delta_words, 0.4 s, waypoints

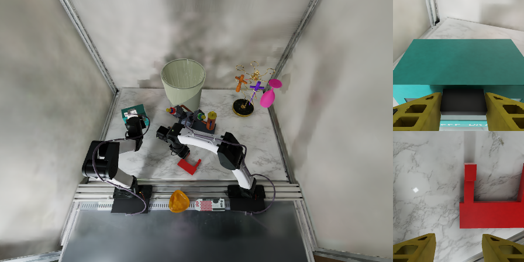R -67 858 362, 4 100 5, 81 0 -58, 39. L -353 824 576, -34 33 88, 93 0 37, 36. Camera 952, 2 86 51, 100 -2 0

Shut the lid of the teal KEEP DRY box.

R open 1 L right 6 down 14 near 1 tipaway 1 close 2
